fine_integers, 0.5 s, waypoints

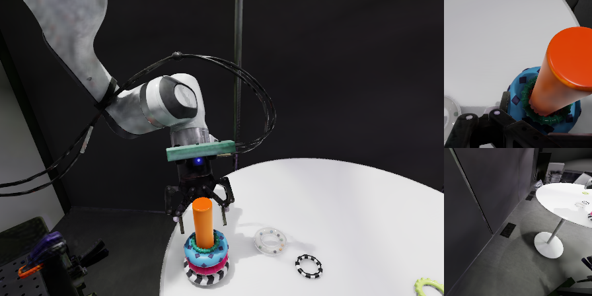R 446 -167 110, -31 -56 -77, -87 49 -1, 87. Camera 205 -488 536, 59 64 -49, 73 -68 -1
44575,-16652,11029,12707,-21637,4655,8712

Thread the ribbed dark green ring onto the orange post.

47425,-11546,18018,12497,-21588,4524,8760
